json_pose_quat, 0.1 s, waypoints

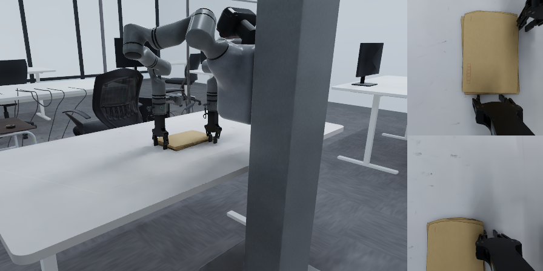R 217 -39 15, 0 0 -100, -100 0 0, 26. L 322 173 15, 0 0 -100, -100 0 0, 63. Camera -754 928 445, 70 -65 -29, -68 -73 0
{"right": {"position": [0.217, -0.039, 0.015], "rotation": [0.001, 0.708, -0.706, 0.000], "gripper": 0.026}, "left": {"position": [0.322, 0.173, 0.015], "rotation": [0.002, -0.705, 0.709, -0.001], "gripper": 0.063}}

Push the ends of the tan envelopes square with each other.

{"right": {"position": [0.221, -0.039, 0.015], "rotation": [0.001, 0.707, -0.708, 0.001]}, "left": {"position": [0.322, 0.174, 0.014], "rotation": [0.003, -0.705, 0.709, 0.000], "gripper": 0.064}}
